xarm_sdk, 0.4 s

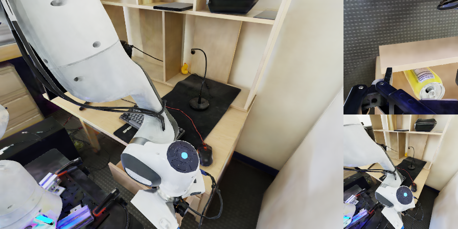R 277 -302 12, 6 19 -98, 5 98 20, 88. Camera 67 -469 631, 64 44 -63, 57 -82 1
arm.set_servo_cartesian([276.9, -301.6, 12.2, 168.6, 2.8, 176.5])
arm.set_gripper_position(850)

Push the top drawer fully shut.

arm.set_servo_cartesian([240.2, -321.9, -31.0, 155.1, 8.8, 172.6])
arm.set_gripper_position(326)
